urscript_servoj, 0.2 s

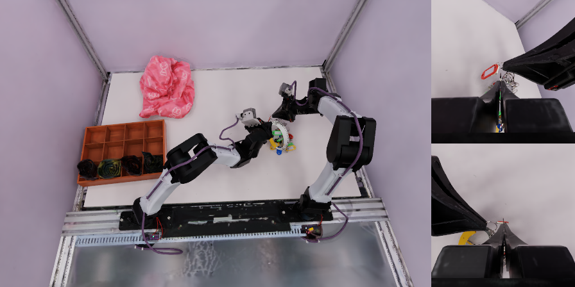R joints -8 104 71 -35 -59 -65, 391 -226 108, 30 83 -47, 94 -34 -1, 2. L joints -62 132 79 45 -36 -49, 357 -199 95, 90 -42 -12, -23 -68 69, 2. Camera -177 47 947, 47 -2 -89, -5 -100 0
servoj([-0.1338, 1.8144, 1.2348, -0.6177, -1.0315, -1.1274]) # right
rq_move(249) # right
servoj([-1.0800, 2.3051, 1.3765, 0.7789, -0.6353, -0.8614]) # left
rq_move(250) # left

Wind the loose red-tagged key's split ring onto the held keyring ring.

servoj([-0.1332, 1.8048, 1.2223, -0.6156, -1.0265, -1.1263]) # right
rq_move(255) # right
servoj([-1.0800, 2.3051, 1.3765, 0.7799, -0.6354, -0.8614]) # left
rq_move(255) # left
